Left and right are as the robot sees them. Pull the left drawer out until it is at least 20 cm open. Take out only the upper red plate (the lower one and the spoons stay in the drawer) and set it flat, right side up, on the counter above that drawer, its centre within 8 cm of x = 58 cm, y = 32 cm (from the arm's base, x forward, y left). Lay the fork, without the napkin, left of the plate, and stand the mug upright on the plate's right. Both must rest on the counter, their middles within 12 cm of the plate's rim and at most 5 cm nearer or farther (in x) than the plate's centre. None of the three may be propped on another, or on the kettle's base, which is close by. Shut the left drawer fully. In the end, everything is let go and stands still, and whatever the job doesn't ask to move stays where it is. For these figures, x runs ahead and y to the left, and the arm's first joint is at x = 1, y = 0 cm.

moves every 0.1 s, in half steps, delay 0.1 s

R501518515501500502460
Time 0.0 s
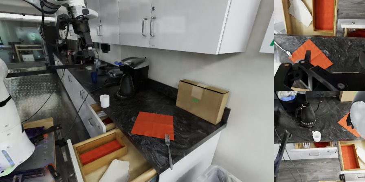C522 R439526423518598488447520582087e349451340

R503538530502500504460
R503560547504500505460
R502574561505502506466
R501582568506504508475
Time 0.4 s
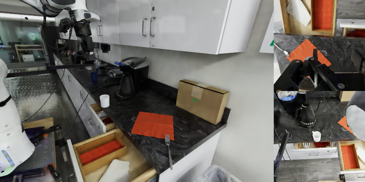C522 R440532427518598489446519582055e352450342

R500560555505504506485
R500560555506504508495
R502560559508504507500
R502568565508504507500
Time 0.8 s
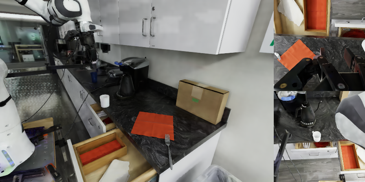C522 R441542434515598491445516582040e359447348

R500556555505504506500
R501560557506504508500
R503562563506506508500
R507566570508506507500
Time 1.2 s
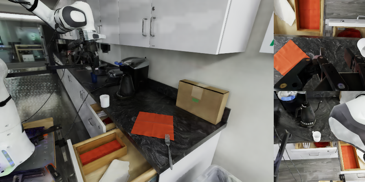C522 R441552441512599493444513582040e367446354

R506552559505506506500
R510556562505504506500
R513558565505504506500
R513566569505504506500
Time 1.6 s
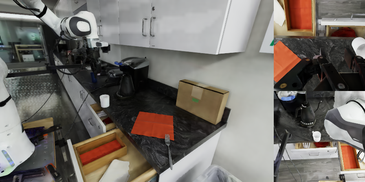C522 R440561449508600496445508583040e375446360

R514554558503504505500
R515558559503504505500
R517560563504504505500
R517568569504504505500
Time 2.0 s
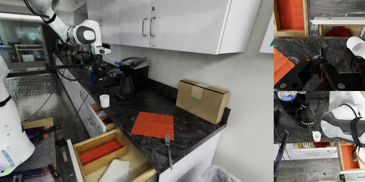C522 R441570456505600498445504583040e385447367

R514556558
R516560561504502505500
R516562566504502505500
R516568570504502505500
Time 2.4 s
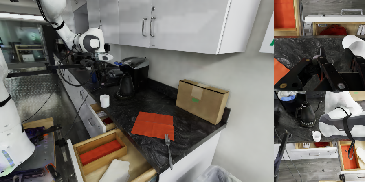C522 R442579463502600500445501584040e395450374

R513556560
R510554559504504503500
R509548556504504503500
R509542551
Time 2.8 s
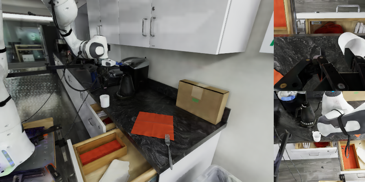C522 R443588470499600501445499584040e404454380

R508538545503502501500
R510532540
R512526534
R512516525
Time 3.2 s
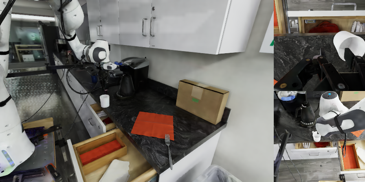C522 R442594475497600502445497584040e409458384

R513512523502502499500
R512510521
R512512521
R510514522
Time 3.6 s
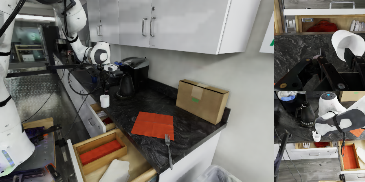C522 R443595477496600503446496584040e411460386

R510514522
R510510517
R511506515
R510502511
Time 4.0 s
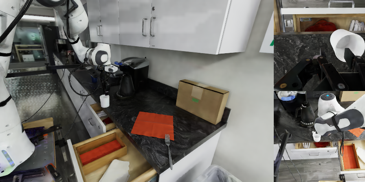C522 R443597478496600503445495584040e413461387

R511500510
R511500508
R511500508
R508500507
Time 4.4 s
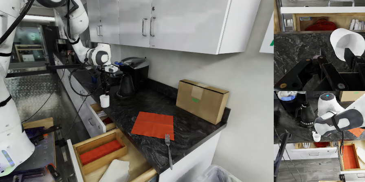C522 R444597479497600503446496584040e413462388

R504500505
hold
hold
hold
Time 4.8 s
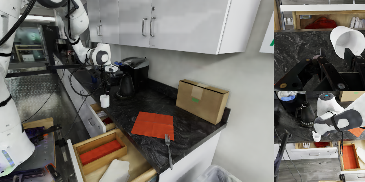C522 R444597479498600503446496584040e413462388

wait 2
R495516504
R493532508
R490548511
R490554511
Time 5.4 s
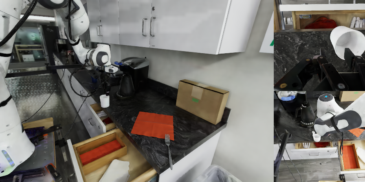C522 R444600480498600503446497584040e414463390

R491552513
R496544511
R498534510
R501526506
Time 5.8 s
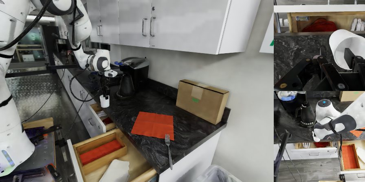C522 R442608481498600503446496584040e416467393

R501520506
R500518504
R500518504
R502518504
